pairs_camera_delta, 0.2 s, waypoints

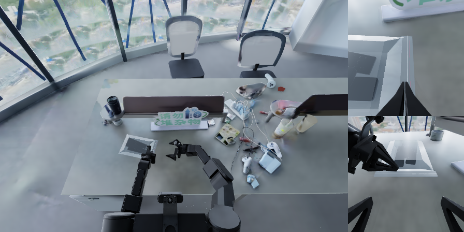R -39 251 1256, -94 3 34, 20 -77 61, 99. L -169 278 1273, 16 -28 94, 98 16 -12, 1. Camera 1211, 0 -62 -79

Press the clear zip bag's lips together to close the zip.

R: rotation rx=+0.1 ry=+0.0 rz=+0.1 grip=+1 | L: position x=+2 y=+0 z=-4 rotation rx=+0.4 ry=+0.2 rz=+0.3 grip=+15
